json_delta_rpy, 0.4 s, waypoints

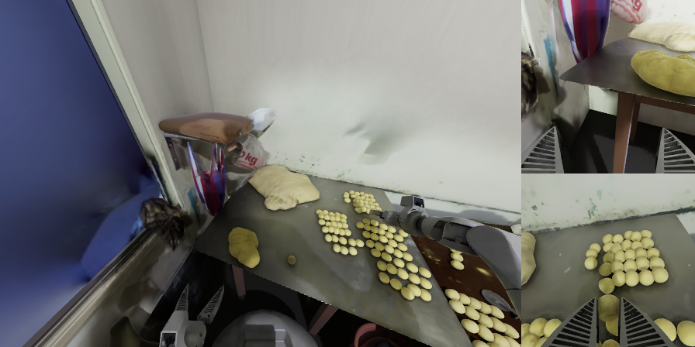R 552 -543 94, 78 -9 -62, -27 -94 -20, 25. L 274 228 -1, 91 -2 -42, -1 -100 1, 119. Base. Camera 52 26 647, 84 0 -54, 0 -100 0

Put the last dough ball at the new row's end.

{"right": {"position": {"x": -157.7, "y": -138.5, "z": -19.3}, "rotation": {"roll": -3.9, "pitch": 8.2, "yaw": -20.6}, "grip": 0.20}, "left": {"position": {"x": 0.7, "y": 0.2, "z": -0.5}, "rotation": {"roll": 0.1, "pitch": -0.1, "yaw": 0.0}}, "base": {"forward": -1.0, "left": -0.2, "turn_left": 0.0}}
